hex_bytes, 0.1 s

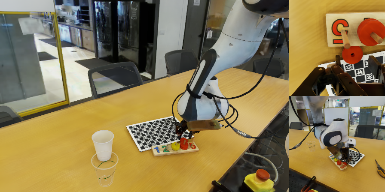R 220 561 743, -8 98 19, -98 -5 -19, 52. Camera 593, 2 42 91, 100 -4 0

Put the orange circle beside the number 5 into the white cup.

80080080080080080069A
